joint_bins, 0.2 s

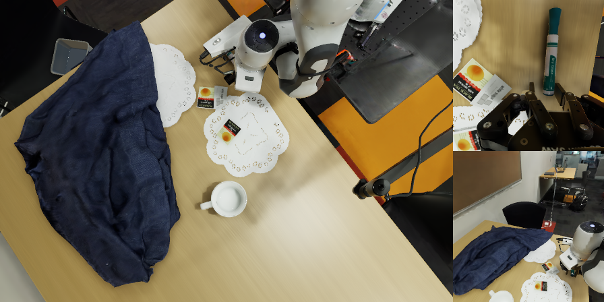R joints 18 33 -11 -151 36 183 -119, 374 -54 16, 0 -14 -99, -100 0 0, 40. Camera 655 226 1129, -9 -11 -99, -79 62 0

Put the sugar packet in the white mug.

150 115 105 122 123 114 124 116
